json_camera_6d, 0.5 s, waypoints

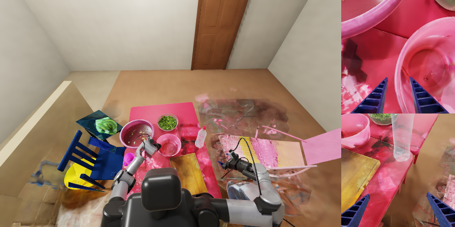R 431 366 1062, -47 -10 88, 81 -45 38, 103. L -131 337 1231, 11 25 96, 90 -44 1, 42. Camera 1240, -2 -66 -75
{"right": {"position": [0.431, 0.366, 1.062], "rotation": [-0.355, -0.890, -0.287, 0.810, -0.446, 0.381], "gripper": 0.103}, "left": {"position": [-0.131, 0.337, 1.231], "rotation": [-0.427, -0.863, 0.269, 0.898, -0.440, 0.014], "gripper": 0.042}}

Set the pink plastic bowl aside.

{"right": {"position": [0.431, 0.366, 1.062], "rotation": [-0.355, -0.890, -0.287, 0.810, -0.446, 0.381], "gripper": 0.103}, "left": {"position": [-0.131, 0.338, 1.239], "rotation": [-0.428, -0.862, 0.272, 0.898, -0.440, 0.019], "gripper": 0.000}}
